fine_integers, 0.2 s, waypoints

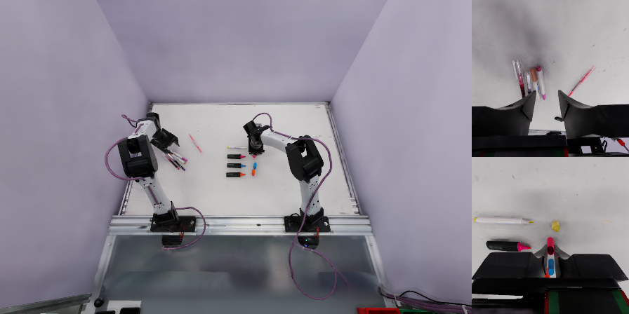R 368 -81 27, 34 2 -94, 0 -100 -1, 15. L 389 355 51, 19 -5 -98, 80 -57 18, 49. Camera -170 9 975, 48 1 -88, 0 -100 -1
36847,-8079,2702,-30802,-37,-5363,1485,38880,35519,5114,26598,13902,2247,4859

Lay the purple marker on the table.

36452,-8474,1996,-31095,0,-5009,0,38540,35122,4162,26556,14224,1767,2780
